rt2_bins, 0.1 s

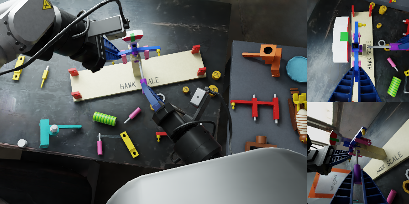R 382 -34 120, 91 37 -17, -1 -38 -92, 15. L 486 22 128, -1 -54 -84, -100 2 0, 8. Camera 126 7 869, 28 -7 -96, -23 -97 0

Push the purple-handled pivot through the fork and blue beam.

0 128 129 127 128 128 128 255 127 128 127 128 128 128 255
